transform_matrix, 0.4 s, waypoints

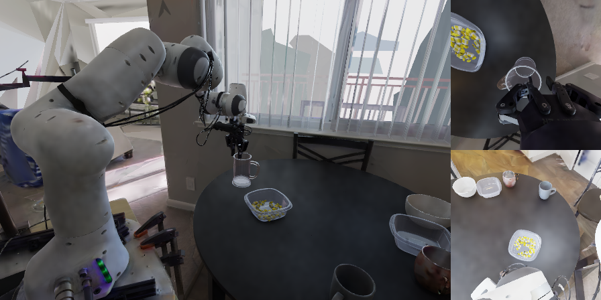R 670 323 145, 0 -1 -100, -15 99 -1, 42. Camera 21 -518 611, 53 76 -38, 82 -57 1
matrix: -0.988 -0.152 0.005 0.670 -0.152 0.988 -0.007 0.323 -0.004 -0.007 -1.000 0.145; gripper: 0.042

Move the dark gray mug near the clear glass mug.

matrix: -0.988 -0.152 0.001 0.659 -0.152 0.988 0.002 0.286 -0.001 0.001 -1.000 0.194; gripper: 0.041
